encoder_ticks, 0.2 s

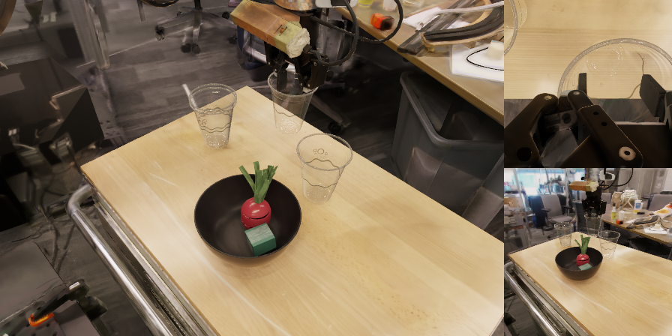R joints 4 27 1 -86 -1 113 7, 688 69 136, 0 0 -100, 1 100 0, 54. Camera 211 -345 542, 48 53 -70, 74 -67 0
2099,2356,2063,1072,2042,3338,2122,54

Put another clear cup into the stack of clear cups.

2115,2285,2074,1102,2039,3227,2148,54
